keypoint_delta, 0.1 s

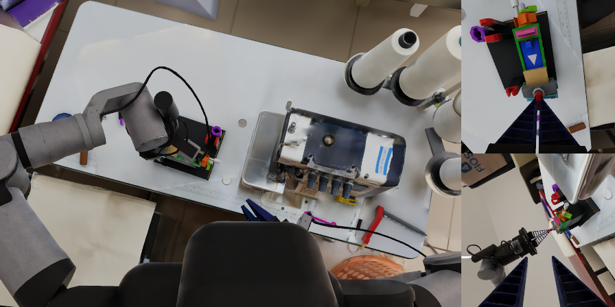R 41 974 51, -58 12 80, -28 90 -34, 37. L -174 1009 213, 3 100 -1, -51 1 -86, 5. Camera 1159, 0 98 18, 100 0 0

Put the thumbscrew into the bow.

R500500500501496502499504499 L500500500484500474516499527
